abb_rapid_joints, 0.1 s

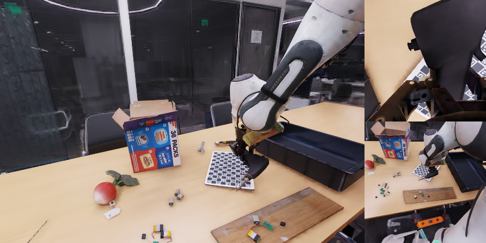R joints 11 16 -15 -131 -23 150 26, 549 -70 120, 6 -26 -96, 18 95 -25, 44. Camera 106 480 506, 83 -46 -32, -49 -87 -2
MoveAbsJ [11.1,15.8,-14.8,-130.6,-22.9,149.7,25.6], vmax, fine, tool0;
g_MoveTo 44.1;

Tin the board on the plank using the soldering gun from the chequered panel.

MoveAbsJ [6.9,25.3,-10.0,-117.1,-12.6,143.2,16.7], vmax, fine, tool0;
g_MoveTo 5.2;
